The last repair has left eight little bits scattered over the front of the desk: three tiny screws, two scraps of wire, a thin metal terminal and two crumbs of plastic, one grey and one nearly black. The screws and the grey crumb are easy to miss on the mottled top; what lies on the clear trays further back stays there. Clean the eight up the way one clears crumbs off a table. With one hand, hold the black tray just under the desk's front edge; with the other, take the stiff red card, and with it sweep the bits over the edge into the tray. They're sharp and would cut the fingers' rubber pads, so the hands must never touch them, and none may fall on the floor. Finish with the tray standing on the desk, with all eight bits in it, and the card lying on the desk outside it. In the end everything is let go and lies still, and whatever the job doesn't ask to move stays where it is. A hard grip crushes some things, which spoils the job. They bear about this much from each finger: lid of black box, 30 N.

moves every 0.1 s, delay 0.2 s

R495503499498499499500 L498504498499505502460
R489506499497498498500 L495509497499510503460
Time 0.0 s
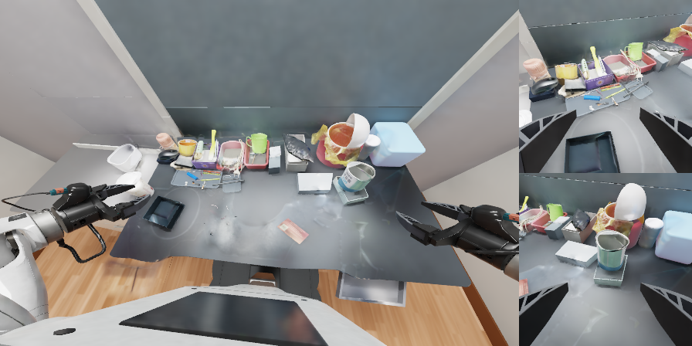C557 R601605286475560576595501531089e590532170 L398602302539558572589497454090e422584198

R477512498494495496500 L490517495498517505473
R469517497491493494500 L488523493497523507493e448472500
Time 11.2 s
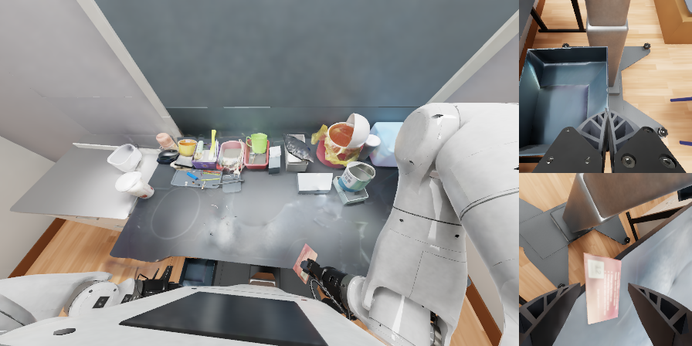C557 R535651248454584529430445546057e576546287 L425668232550586496493499400002e371534234

R519508479516501523494 L499500506
R514509484516501523494
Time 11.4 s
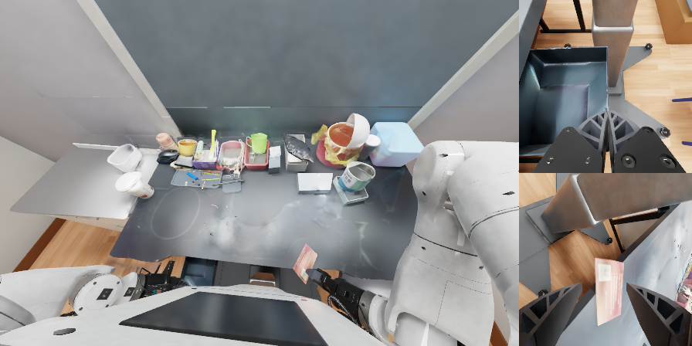C557 R538651244441570539442429540053e585556277 L426668235550586496493499400002e371534234

R511510489516501522494e528530436
R499511500515500521494e520524441
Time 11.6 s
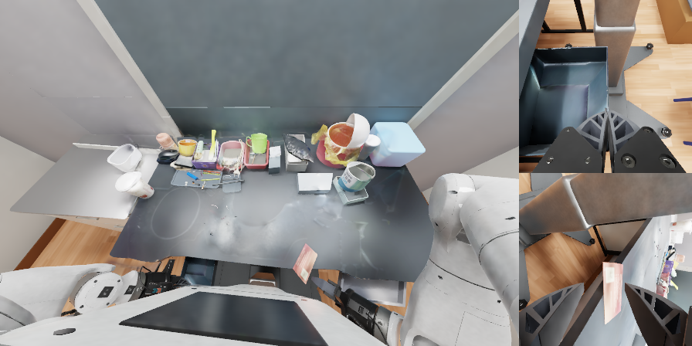C557 R540652240430554546456416531049e591563265 L426668235550586496493499400002e371534234

R494512510514501518494
R485508516510501510494
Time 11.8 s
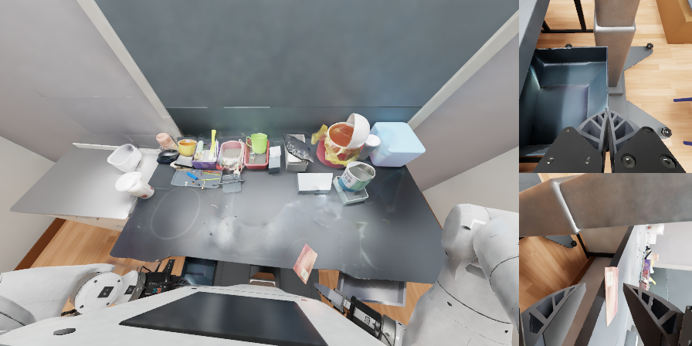C557 R540653239423540550467409524046e594568257 L426668235550586496493499400002e371534234

R485505516505502503494e503504487
R483501513501501501494e504498494
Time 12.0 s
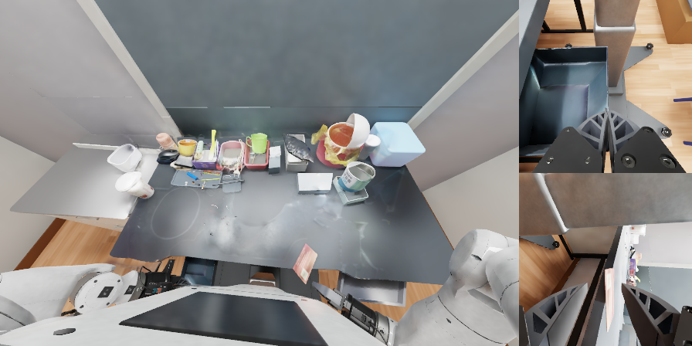C557 R537655241419527553478404516042e596572248 L426668235550586496493499400002e371534234

R487500513501501500494
R492499507500500500494
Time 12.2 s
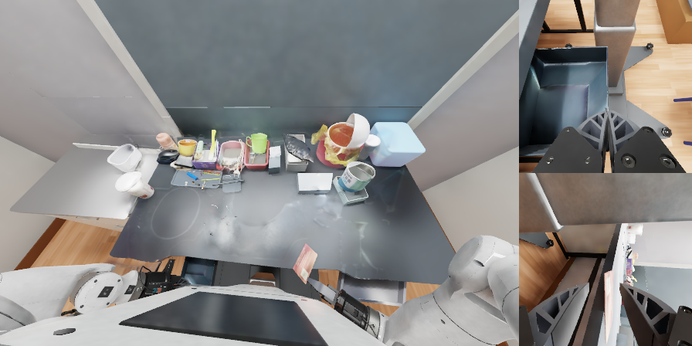C557 R533656244419524554480403514036e596572246 L426668235550586496493500400002e371534234

R497500504500500500494
Re502499496
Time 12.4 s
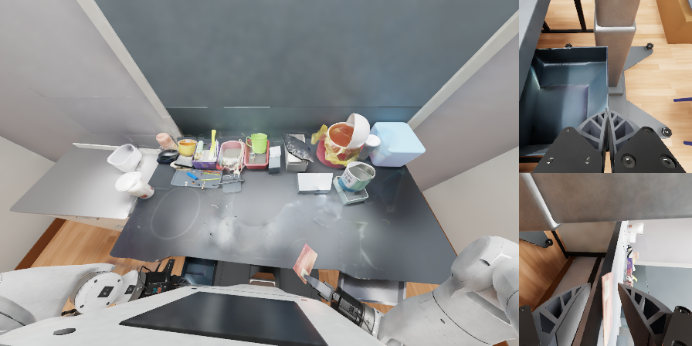C557 R532656245419524554480403514033e596572246 L426668235550586496493500400002e371534234

hold
hold
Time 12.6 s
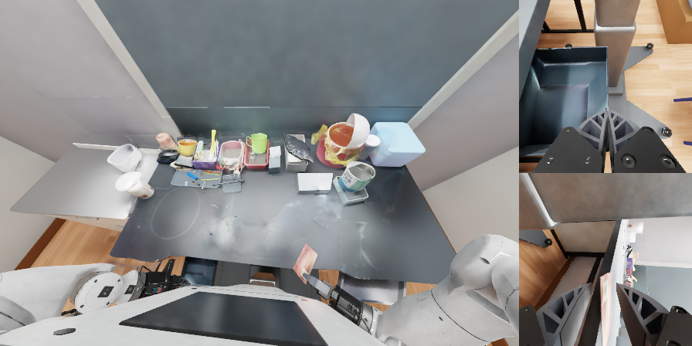C557 R531656246419524554480403514030e596572246 L426668235550586496493500400002e371534234

hold
hold
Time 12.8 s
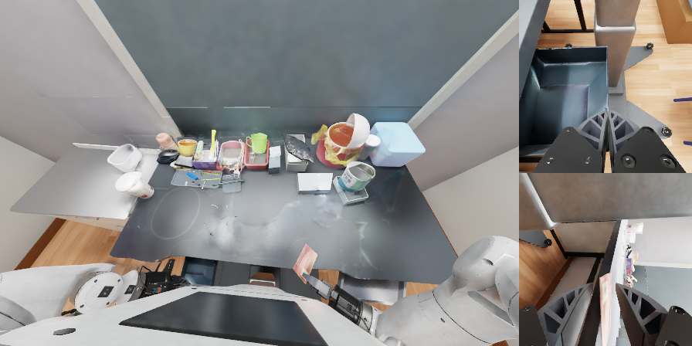C557 R531656246419524554480403514029e597572246 L426668235550586496493500400002e371534234

hold
hold
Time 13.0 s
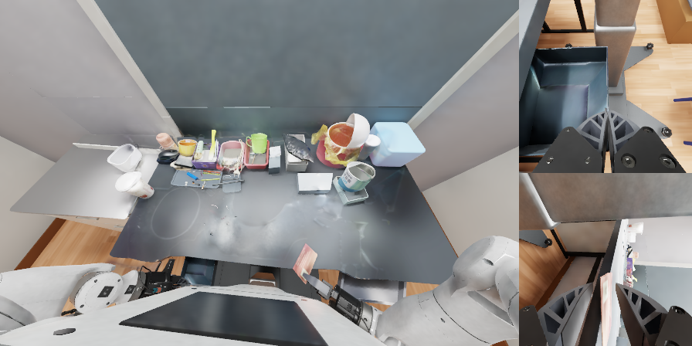C557 R531656246419524554480403514029e597572246 L426668235550586496493500400002e371534234

R500499501501500500494
R500498501501500500494
R500496500500500500487
R500495500500500500487e510492491
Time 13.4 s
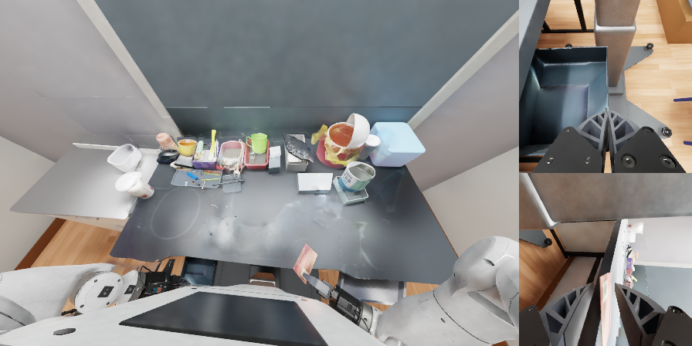C557 R531656246419524554480403513025e597572245 L426668235550586496493500400002e371534234

R500496501500500500489e511492489
R502497503500502500492
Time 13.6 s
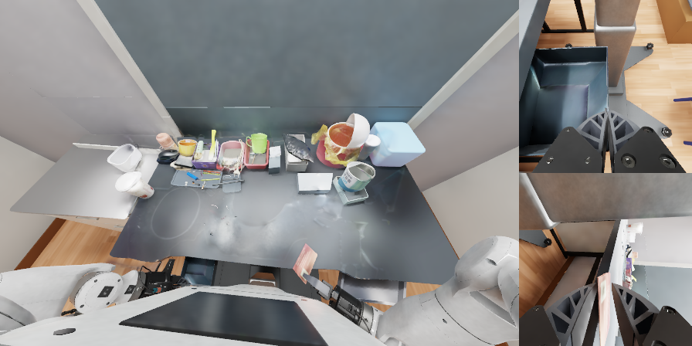C557 R531655245419524553480403513013e598570244 L426668235550586496493500400002e371534234

R500498501500501500494
hold
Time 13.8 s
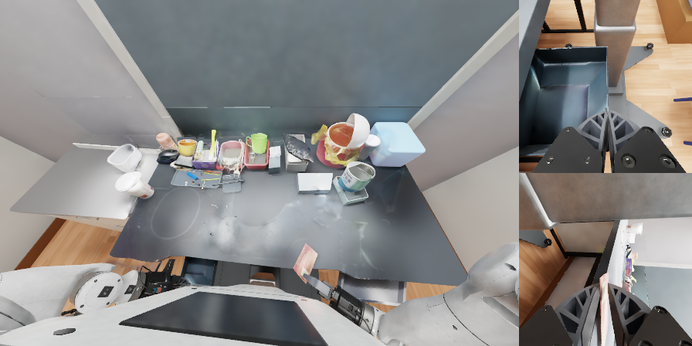C557 R531654246419524554480403513007e600569243 L426668235550586496493500400002e371534234

R501495501498500497500
R501491502496500493500e517477500
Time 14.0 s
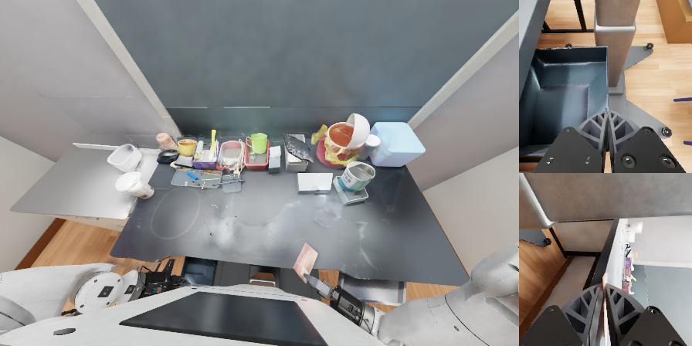C557 R531654246420524554480403514002e600569243 L426668235550586496493500400002e371534234

R503484506492500487500e526458503
R505478510490500483500
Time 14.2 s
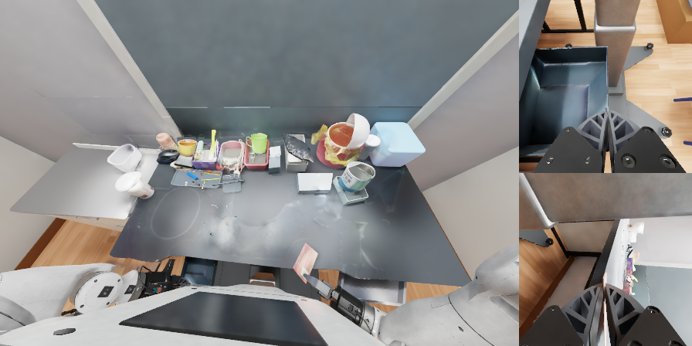C557 R531653246420528553477404515001e602566243 L426668235550586496493500400002e371534234

R502475517490498480500
R499477521489495477500
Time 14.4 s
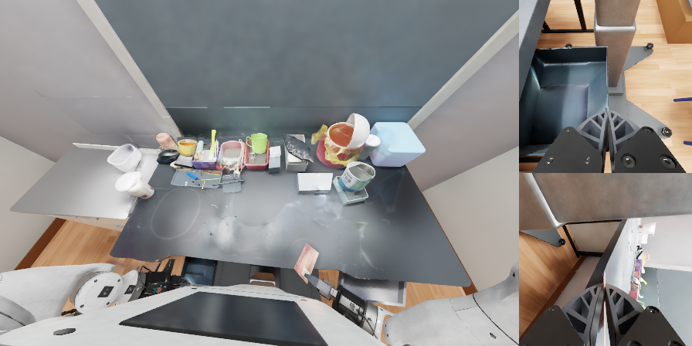C557 R532651247423540550466409522001e607557244 L426668235550586496493500400002e371534234

R494480527491492476500
R491484531493490475500
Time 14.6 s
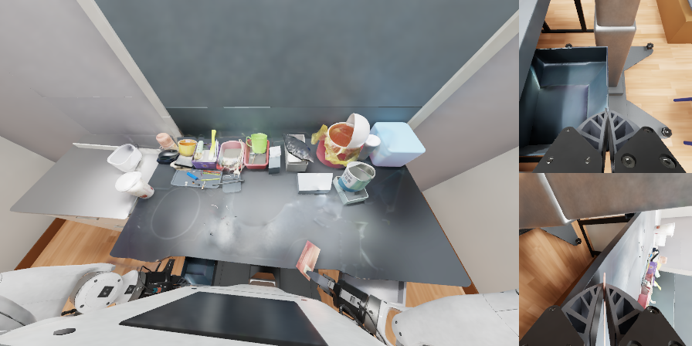C557 R533647250432561541447421529001e612542245 L426668235550586496493500400002e371534234

R489486532494488476500
R488487530493486477500
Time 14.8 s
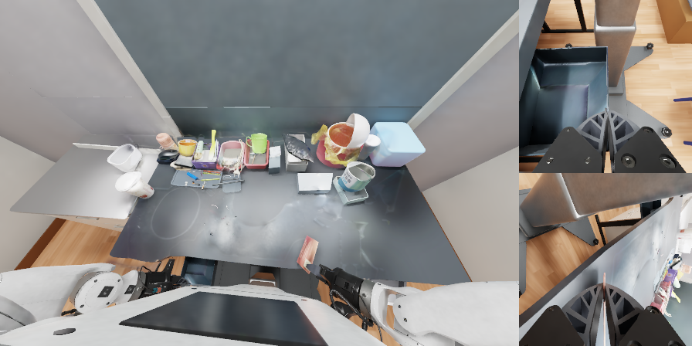C557 R533645254440573534434431530001e613534246 L426668235550586496493500400002e371534234

R487488530493485477500
R486488532493485476500
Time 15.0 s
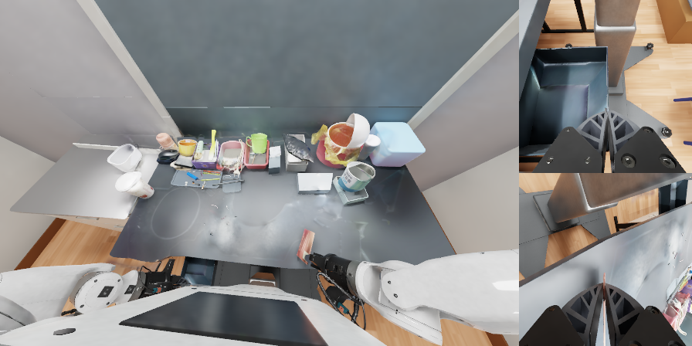C557 R532644260452585524420447529001e611528255 L426668235550586496493500400002e371534234

R485488532494484476500
R483489533494483477500e448490551
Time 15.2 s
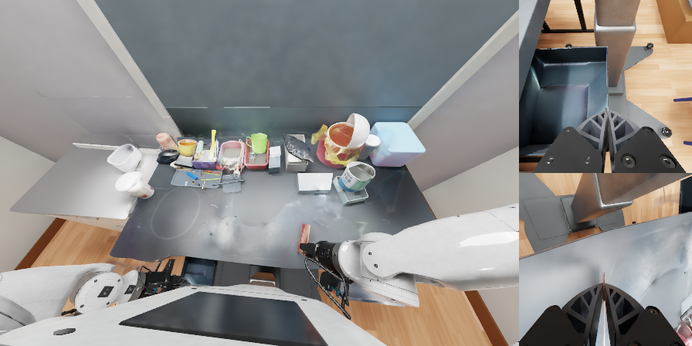C557 R531643265467593514410465524001e604524266 L426668235550586496493500400002e371534234

R474492535496480480500e440494547
R464493536498477483500
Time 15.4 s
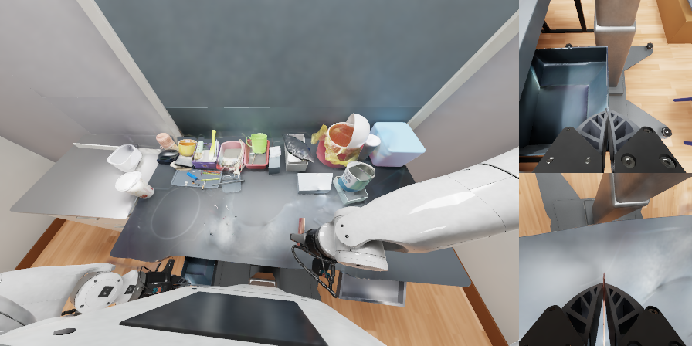C557 R529640272488599503402488513001e592521280 L426668235550586496493500400002e371534234

R453496533499473490500
R444498531500470496500
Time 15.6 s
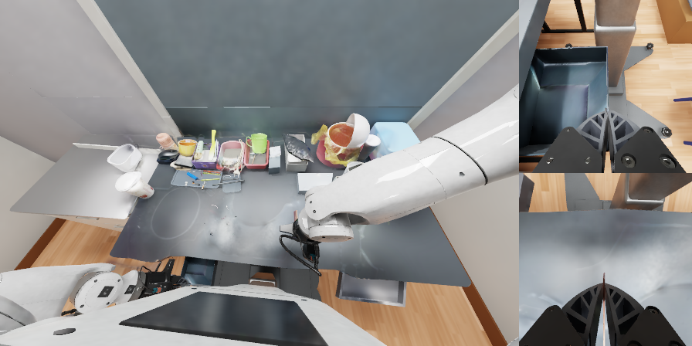C557 R525639277498600500400498502001e583520286 L426668235550586496493500400002e371534234

R442500529501470498500
R441501527501470500500
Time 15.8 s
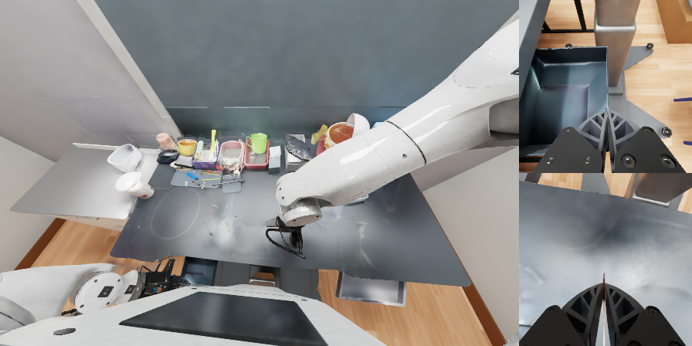C557 R513639285505600498403504476001e567520294 L426668235550586496493500400002e371534234

R441501526501470500500
R441501526501470500500
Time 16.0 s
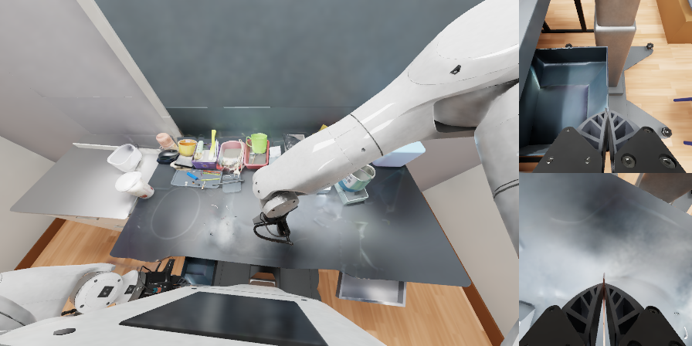C557 R501639291506600500411505455001e556520296 L426668235550586496493500400002e371534234

R439501526501470501500
R441501526501471501500
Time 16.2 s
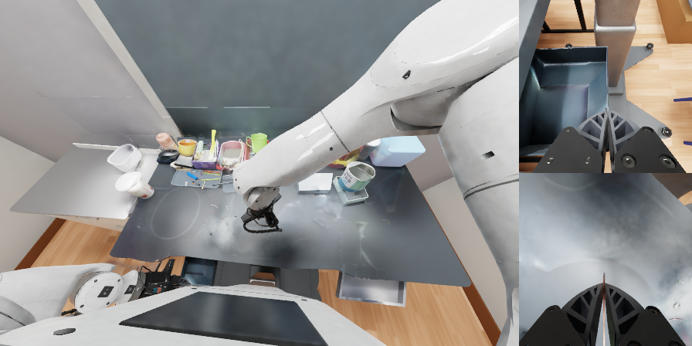C557 R490639296506600501423505436001e546521297 L426668235550586496493500400002e371534234

R441501525501471501500
R440501525501471500500
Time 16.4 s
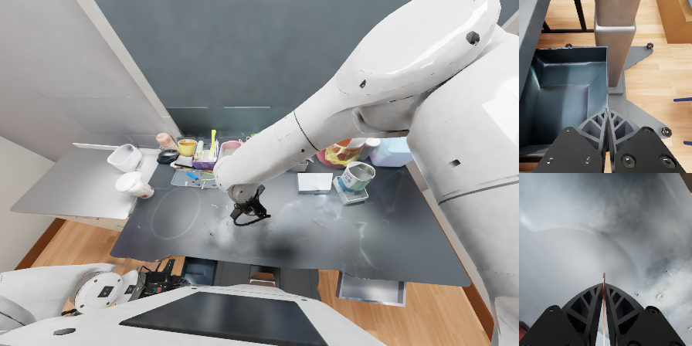C557 R479639301505600502439505421001e537523297 L426668235550586496493500400002e371534234

R443501524501472500500
R445500522500474501500
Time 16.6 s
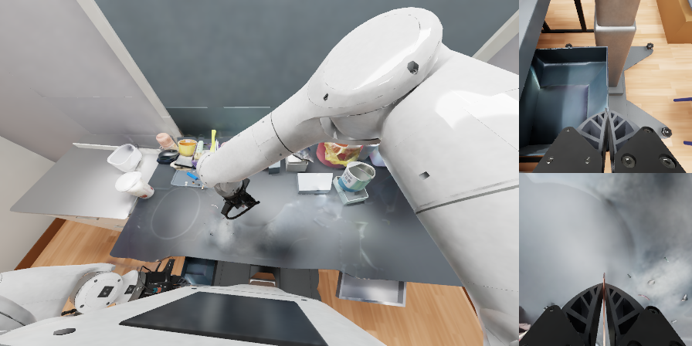C557 R467640307504600504458505409001e528527295 L426668235550586496493500400002e371534234

R455502518500479500500
R464505516501482500500e462515480
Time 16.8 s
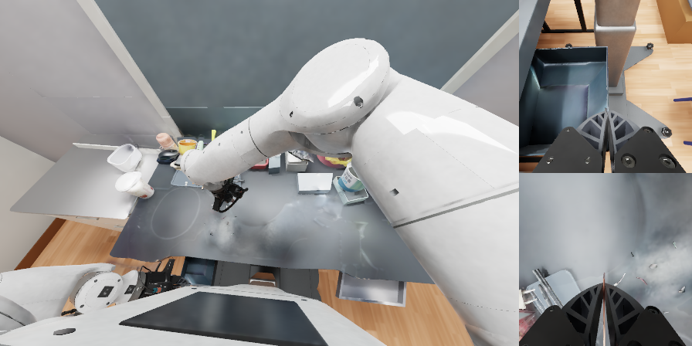C557 R456640311503600504477504403001e519530293 L426668235550586496493500400002e371534234

R479512510501490500500
R491517505501497500500
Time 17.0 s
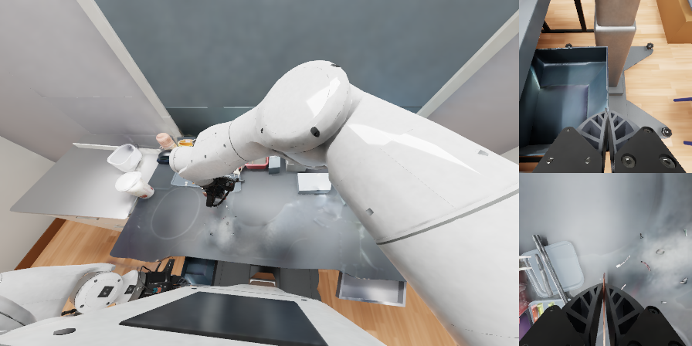C557 R449640315502600505490505401001e513534289 L426668235550586496493500400002e371534234

R497513500
R497506498
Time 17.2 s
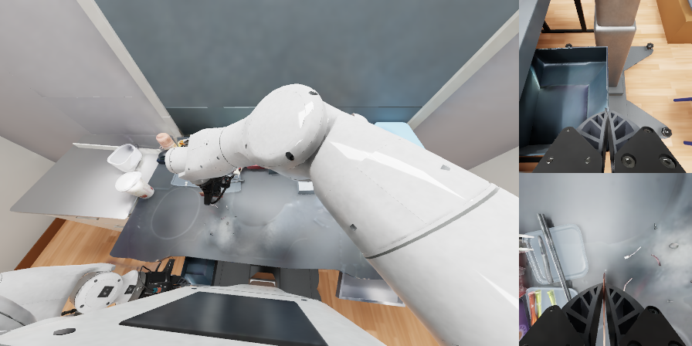C557 R447643316503600506493506400001e510537288 L426668235550586496493500400002e371534234

R498506499500500500507
R499509498499500500507
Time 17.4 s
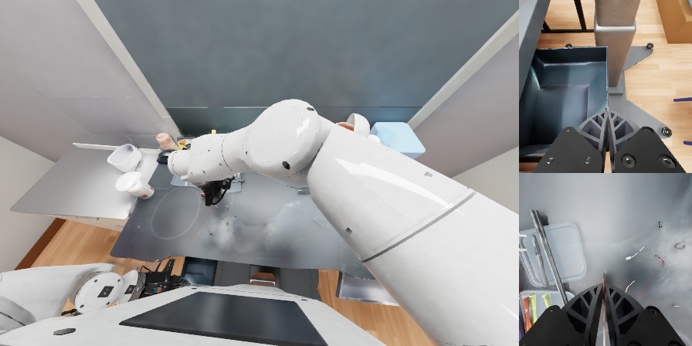C557 R447645317502600506493506400001e510540287 L426668235550586496493500400002e371534234

R499507498499500500505
R498502499
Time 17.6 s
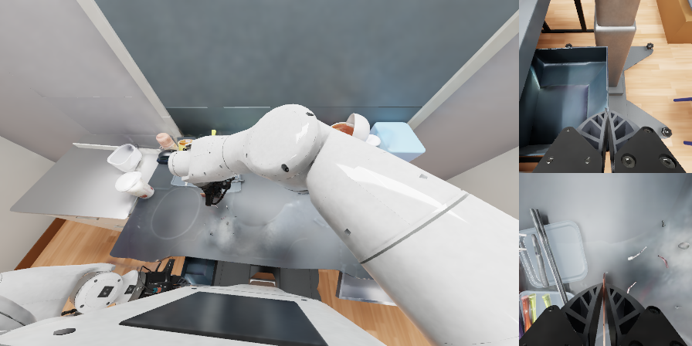C557 R447647316503600505493506400004e510542286 L426668235550586496493500400002e371534234

R498500498500500501496
R499500498
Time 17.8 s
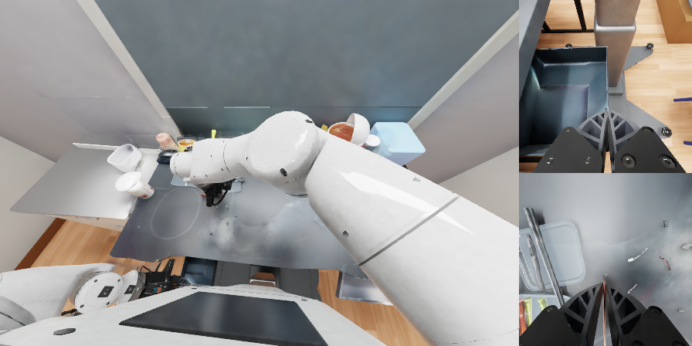C557 R447648317503600505493506400004e510543286 L426668235550586496493500400002e371534234

hold
hold
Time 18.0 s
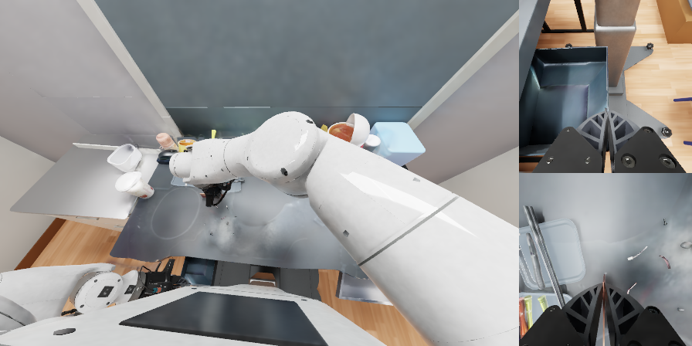C557 R447648316502600506493506400001e510543286 L426668235550586496493500400002e371534234

hold
R500500500500500500504
